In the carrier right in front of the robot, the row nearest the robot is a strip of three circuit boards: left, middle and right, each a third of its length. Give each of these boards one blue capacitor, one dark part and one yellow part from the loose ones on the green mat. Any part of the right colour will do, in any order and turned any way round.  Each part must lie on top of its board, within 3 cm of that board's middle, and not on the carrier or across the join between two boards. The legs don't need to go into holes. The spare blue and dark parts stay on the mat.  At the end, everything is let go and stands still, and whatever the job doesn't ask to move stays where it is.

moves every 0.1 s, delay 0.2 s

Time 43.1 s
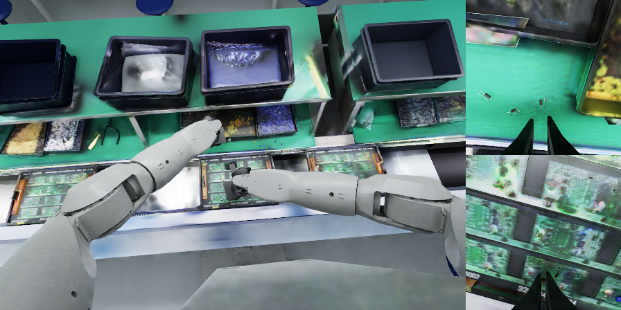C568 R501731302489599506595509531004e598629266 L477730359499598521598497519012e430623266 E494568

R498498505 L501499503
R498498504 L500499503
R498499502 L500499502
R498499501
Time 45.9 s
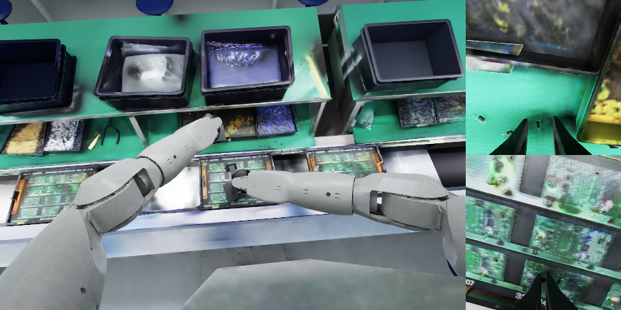C568 R500733302489599506595509531004e597629267 L477733363499598521598497519023e436622269 E494568

R500502500500500500505 L500502499500500501489
L501502499
L501502500
hold
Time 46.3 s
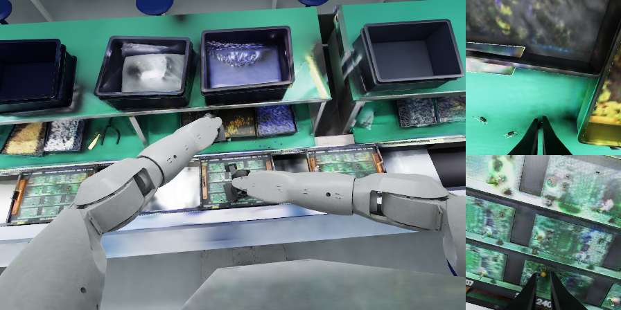C568 R500734302489599506595509531013e597629267 L477733363498598521598498519004e436622269 E494568

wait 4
R500497500 L501498499
R500494500 L501495498
R504487502 L500491493500501500496
R505481502500499500500 L500490488
R521474510502497498500 L502491476498504499496
R534469518503495497500 L507493466497507499496
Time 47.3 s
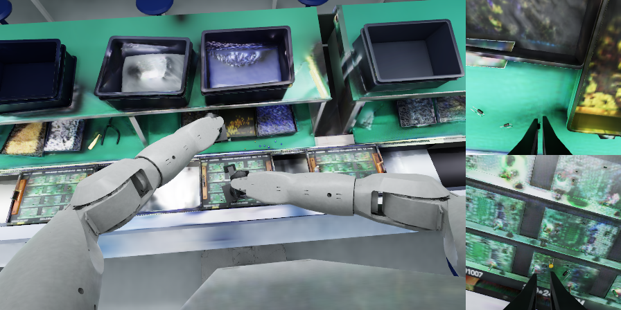C568 R499731300489599505594509532012e599628268 L479730362498598522598498517004e433622268 E494568

R552472528504494497500 L516495456496509499496
R563479532505494497500 L523497452496511499496
R571490535505493496500 L530499451496512499496
R572497533504493495500 L532500454497512499496
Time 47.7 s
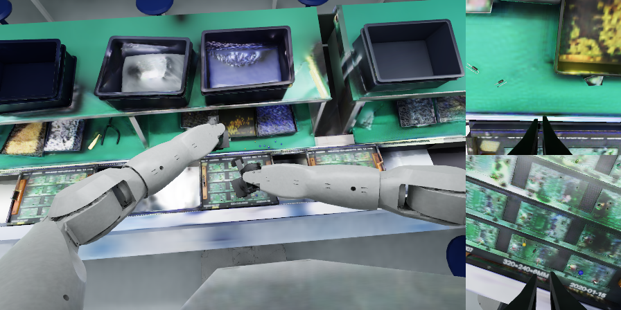C568 R511719305490599508591506540012e610622270 L483726350501598519600497508004e425623263 E494568

R567503536504493495500 L534501457497511499496
R563506539505493496500 L536501459497512499496
R558512547505494496500e516488500 L537503460496512499496
R551515551504494496500e506494502 L538503461497512499496
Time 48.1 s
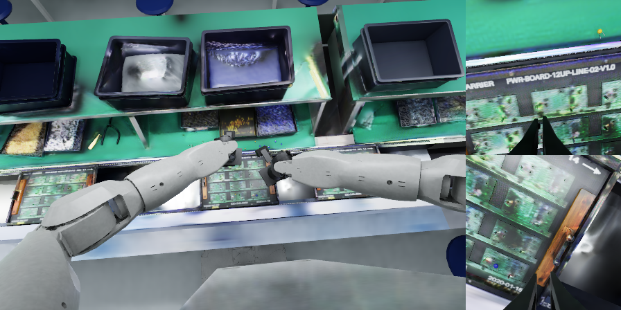C568 R537719317494599513586499551012e625611271 L496725333506599515600495492004e422625258 E494568

R536520556504494496500 L543503462497512499496
R520522554504493496500 L545504462497512499496
R500516550504494497500 L540506468497510499496
R487507546504495499500e468511515 L534507473498509499496
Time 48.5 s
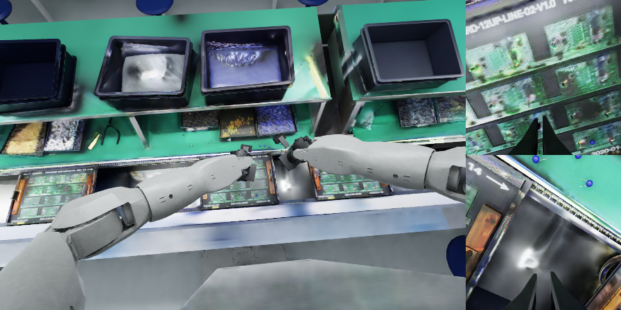C568 R557727336498599517580491559012e626608273 L510727318509599509597494477004e425627257 E494568

R485503534503496500500e474511509 L524507481498507500496e512501507
R491506522 L518506485498505500496e509499508
R496509508 L510504494
R500507508 L505502503
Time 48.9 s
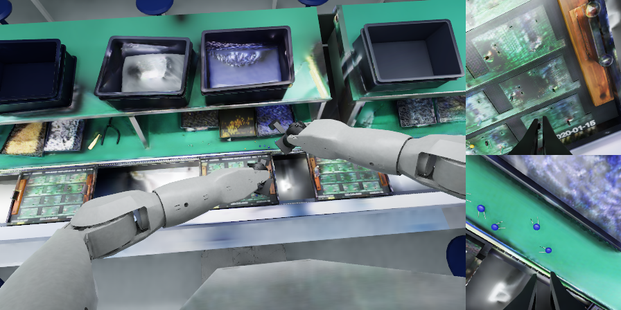C568 R553729354498597523576487564012e616610280 L523730305511599504593491465004e431630257 E494568

R500502508 L502503502
R501502506 L501504500
R499501503 L502502500
R498500502
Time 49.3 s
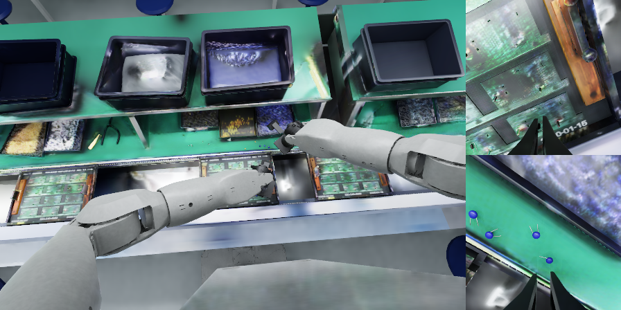C568 R554732355499598521576487564012e612612281 L525731305511599504593491465004e433630258 E494568

R499499502e500504497
hold
hold
R501502498
